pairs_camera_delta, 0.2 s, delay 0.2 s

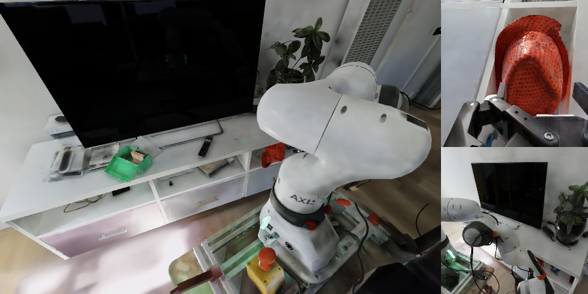R 413 59 1079, -81 -12 57, -27 -80 -54, 87. Camera 898, 0 -73 -68

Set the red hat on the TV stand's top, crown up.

position x=+7 y=+3 z=+8 rotation rx=-0.4 ry=-0.2 rz=+1.6
